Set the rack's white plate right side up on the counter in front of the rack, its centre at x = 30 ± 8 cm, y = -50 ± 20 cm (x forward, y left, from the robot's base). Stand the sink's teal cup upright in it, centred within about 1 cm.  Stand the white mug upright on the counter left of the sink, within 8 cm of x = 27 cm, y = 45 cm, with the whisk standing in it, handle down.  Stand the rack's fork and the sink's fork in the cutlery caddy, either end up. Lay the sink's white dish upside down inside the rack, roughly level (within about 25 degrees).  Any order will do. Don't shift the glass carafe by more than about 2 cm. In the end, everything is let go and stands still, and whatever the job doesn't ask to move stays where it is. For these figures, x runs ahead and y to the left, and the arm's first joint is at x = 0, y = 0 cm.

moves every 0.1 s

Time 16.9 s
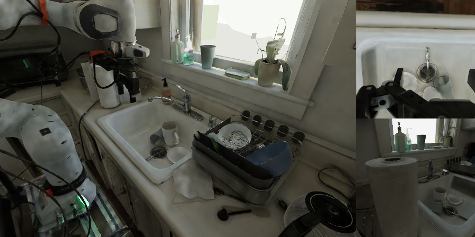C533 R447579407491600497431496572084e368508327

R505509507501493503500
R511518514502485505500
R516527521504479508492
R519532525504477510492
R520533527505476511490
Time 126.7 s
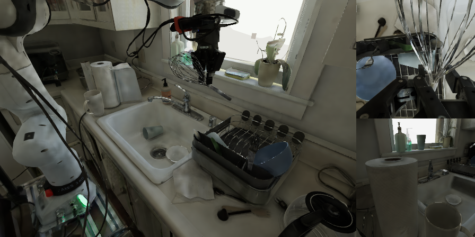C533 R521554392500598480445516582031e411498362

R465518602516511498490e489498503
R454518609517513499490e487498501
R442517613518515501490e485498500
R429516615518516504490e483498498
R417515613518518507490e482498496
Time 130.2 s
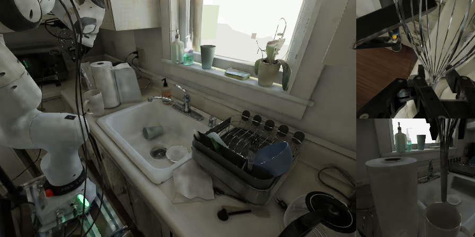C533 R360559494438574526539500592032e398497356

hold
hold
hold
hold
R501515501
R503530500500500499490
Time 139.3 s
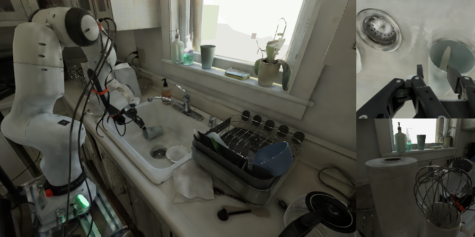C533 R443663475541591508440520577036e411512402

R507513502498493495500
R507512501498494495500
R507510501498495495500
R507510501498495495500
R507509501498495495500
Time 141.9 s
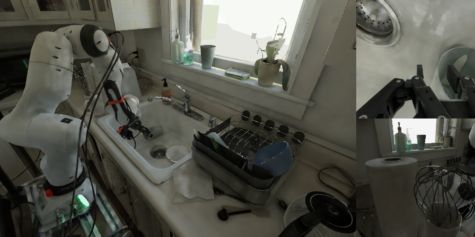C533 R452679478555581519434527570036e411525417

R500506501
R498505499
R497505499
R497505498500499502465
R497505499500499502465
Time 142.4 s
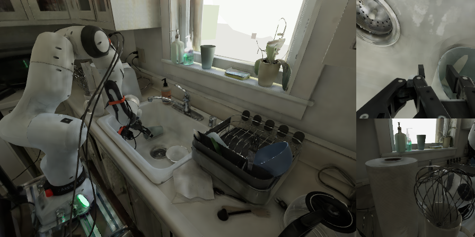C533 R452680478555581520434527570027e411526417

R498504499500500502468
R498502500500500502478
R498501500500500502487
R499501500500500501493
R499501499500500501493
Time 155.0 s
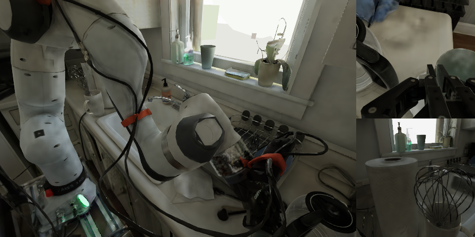C533 R555603291553565446435490425008e434506361

R500522497
R501517497
R501513496
R501510496
R501505496
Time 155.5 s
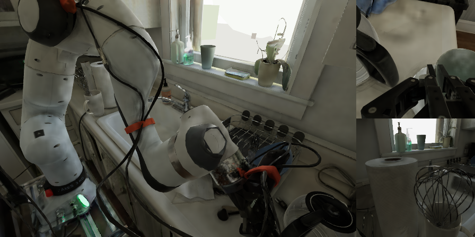C533 R555610291552566446435489425008e441510365

R501504497
R501504498
R500504498
R500504498
R500503498
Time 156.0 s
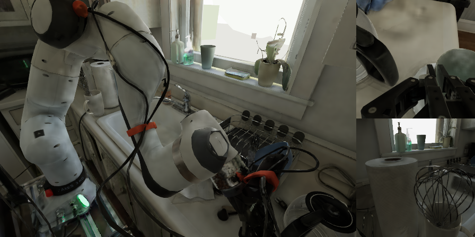C533 R555614291552565445435489425008e444512368

hold
R500498498
R500496499
R499496499
R499496499
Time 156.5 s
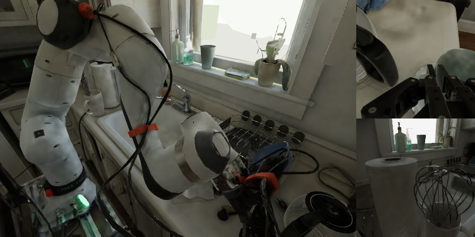C533 R556614290552565445435489425008e446514369

R499496499
R499496500
R500497501
R500498501500500500520
R500499501501500500520
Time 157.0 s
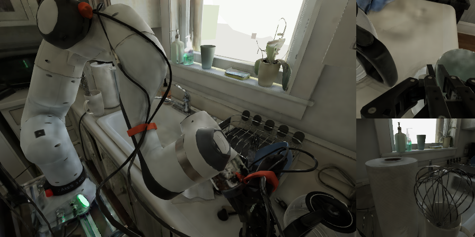C533 R555613290553565445436488424013e445514369

R500500500501500500518
R499500500501500500509e500500500
hold
hold
hold
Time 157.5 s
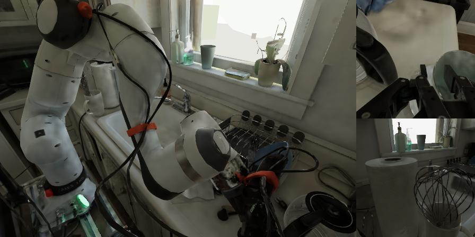C533 R556613290553565445436489424027e445514369

hold
hold
R498502500
R498502500
R498502500
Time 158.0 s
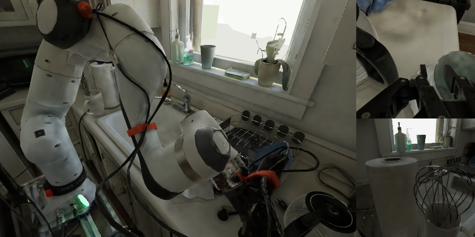C533 R556613290553565445436489424027e445514369

R498502500
R498502500
hold
hold
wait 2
R487486515499499500500
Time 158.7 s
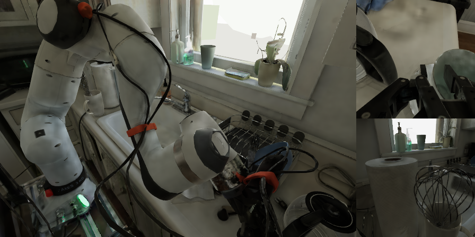C533 R555613290553565446436489424027e444512369

R473472529499498501500
R464473539498496504500
R458480545499493506500
R456492544501492508500
R456500543502490510500
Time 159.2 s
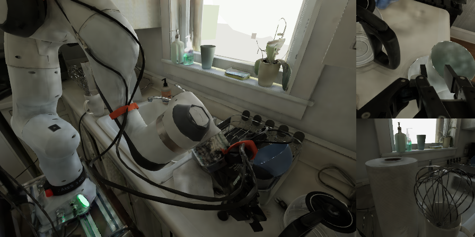C533 R546605301551563441440477423027e425503362

R458503545504488510500
R462498550506486509500
R475487539507489503500
R476481532504489503500
R474482528501489504500
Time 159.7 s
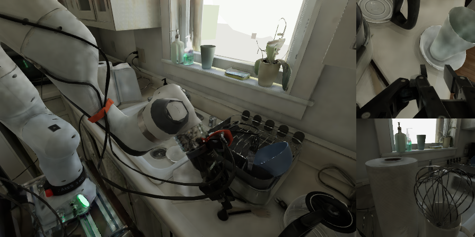C533 R534609317550571450454473416027e407500336

R469485531498489506500
R475486524497492504500
R473487524497492505500
R471487524497492506500
R467488528496491508500
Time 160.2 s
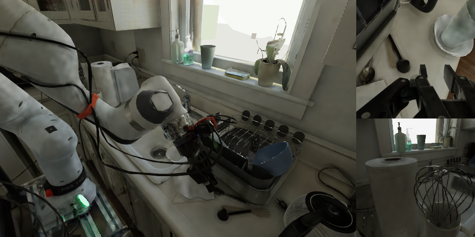C533 R525609329549574455468467411027e397502327

R474488520497493506500
R473488520496493506500
R472488521496492506500
R468489526495491507500
R475488518496494505500
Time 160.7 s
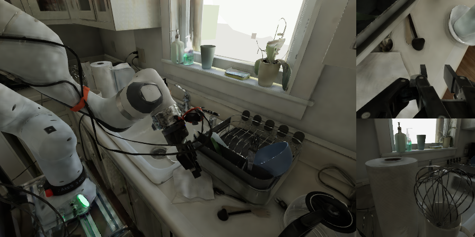C533 R515609342547577458483461410027e391504324

R475490519495493505500
R476492522494493505500
R474494527493491506500
R475496532492490506500
R477498534491490505500
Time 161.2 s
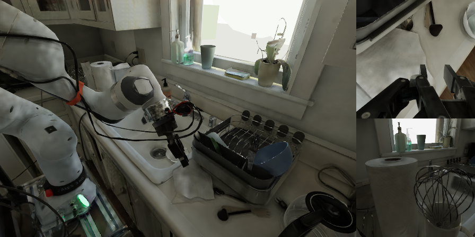C533 R506611354546579459498455411027e389504323

R479499534490490505500
R482502534489490504500
R486504534487490503500
R490506532487491503500
R493509533486491502500
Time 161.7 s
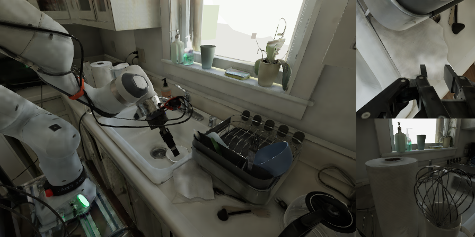C533 R498616370547578458515446417027e394502328

R497511534485491501500
R500511535484492500500
R505513537484492498500
R509514539484492496500
R511515540484492495500
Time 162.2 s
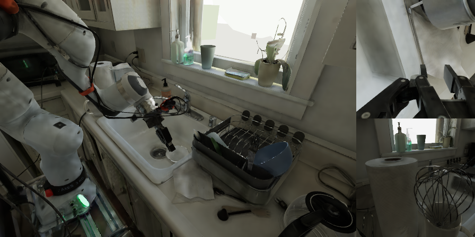C533 R494624383552572454529434430027e404498344

R512510530488495496500
R512512532488495496500
R512514535488493496500
R510517541488491496500
R507521545488490497500
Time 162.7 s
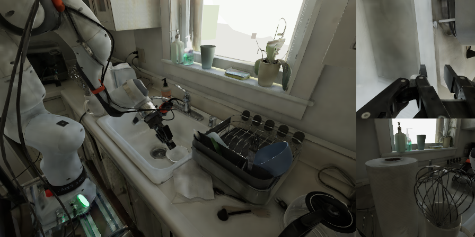C533 R494630395558564450536425445027e410498365

R506524547489489498500
R506524544490489499500
R504526543491488500500
R502527543491487502500
R502523539492488502500
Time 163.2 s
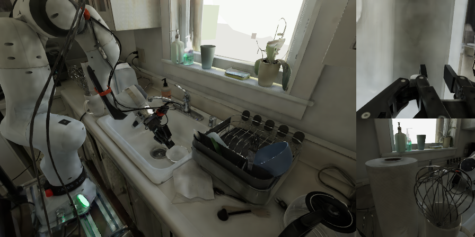C533 R492641408564560452546420461027e413503385

R501524540492486504500
R499526540493485505500
R500521535494486505500
R498523535495485506500
R496526536496483507500
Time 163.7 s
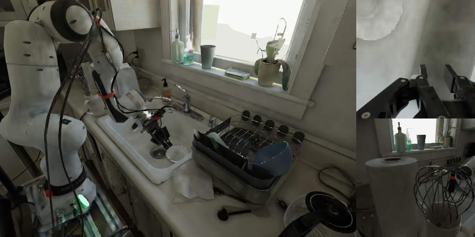C533 R489652419566563458558422475027e414509396

R498520532497485506500
R495523532497483507500
R493525533497481509500
R495520529498484508500
R494521529498484508500
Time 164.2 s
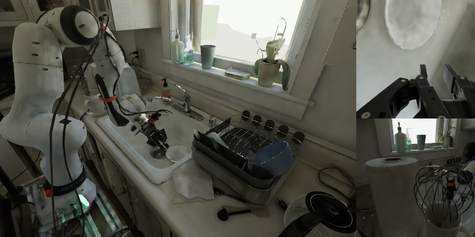C533 R483661427564570468571430489027e414512401

R495521528498484508500
R495521528499484508500
R499515522499488506500
R500513520499489505500
R501512519500490505500
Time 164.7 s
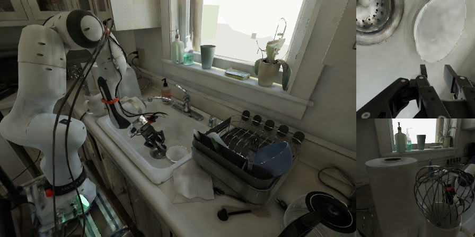C533 R479669433561575475578437501027e415515405

R501511519500491504500
R502510518500492504500
R502508517500492503500
R502507516500492503500
R502507515500493503500
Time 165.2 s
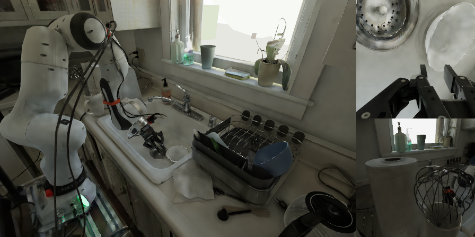C533 R477672435558578478581442507027e416517407

R502507515500493503500
R503505515500494502500
R505503513501495501500
R506501511501496500500
R506500510501496500500
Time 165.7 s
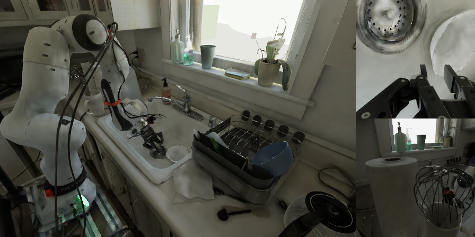C533 R476674437557580480582444510027e417518408

R506500510501497500500
R506500510501497500500
R505500508
R504500505
R502500503
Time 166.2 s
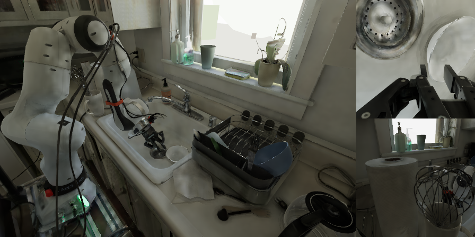C533 R478674439558580482582444511027e418518408

hold
hold
hold
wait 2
R505510497
R510520496
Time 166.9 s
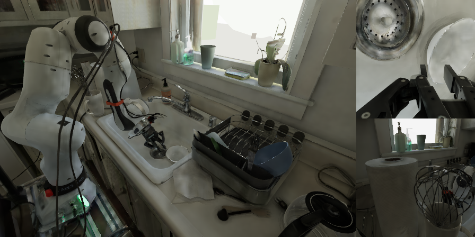C533 R478675439558580482582444512027e419519408

R517528494
R522533493
R520529495
R517524497
R511516500
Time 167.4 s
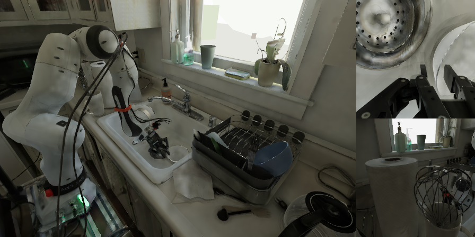C533 R484684436557580481582445514027e423526414

R508510501
R505505502
R504501502
R503500501501501499474
R503499500501502499474
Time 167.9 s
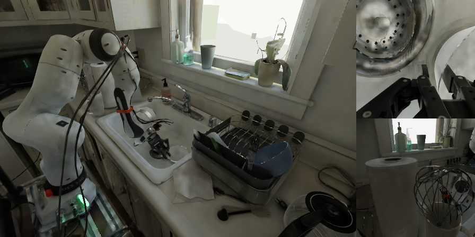C533 R485686437557580481582444514023e424529415

R502499500501502499477
R502499500501502499487
R501500500501501499495
R500499499
hold
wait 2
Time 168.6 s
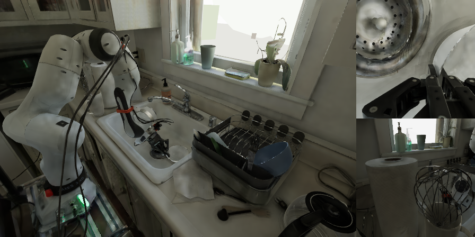C533 R485686437557580481582444513005e424528415

hold
hold
R499491498
R499483496
R499469494
